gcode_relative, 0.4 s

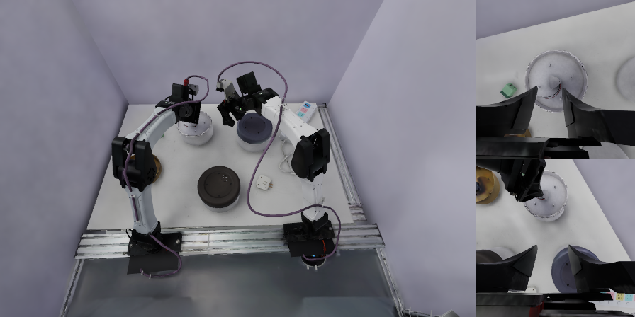R 466 -11 200, 43 63 -65, 83 -56 0, 70. L 528 166 136, 70 -11 -71, -25 -96 -9, 56. Camera -135 6 857, 51 -5 -86, -8 -100 2

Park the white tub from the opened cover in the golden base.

T1 G91 G1 X-0.9 Y0.1 Z-0.6 A-0.2 B0.2 C0.0 S69.0
T2 G91 G1 X-0.4 Y0.3 Z1.0 A0.1 B0.0 C-0.1 S56.2
